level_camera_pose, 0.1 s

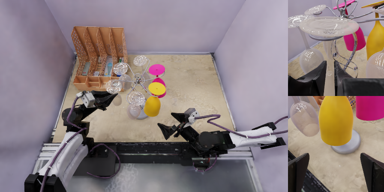R 111 627 224, -65 7 75, 75 21 63, 88. L -140 574 336, 80 -28 53, 58 15 -80, 11. Camera 856, 0 87 48, 100 0 0
R528657306435507575575521563088 L465643334580472553558515420011

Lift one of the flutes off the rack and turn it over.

R528657306435507576575521563089 L464642336579473555560513421000
